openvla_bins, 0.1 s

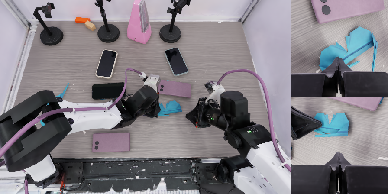R 167 70 658, -48 -25 84, 87 -3 49, 0. L 54 48 727, 55 -17 82, 84 18 -52, 0. Camera 709, 1 -38 -92

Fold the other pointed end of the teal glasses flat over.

129 129 127 128 128 128 0 127 129 128 128 127 128 0
